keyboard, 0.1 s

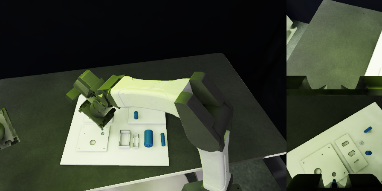R -145 622 389, -41 87 26, 53 0 85, 10. L -390 545 283, -32 76 57, 87 0 49, 31. Camera 703, 0 76 65, 100 0 0

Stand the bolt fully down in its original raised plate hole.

R> d13 r12 w8 k1 e2 l1 x10 L> x1
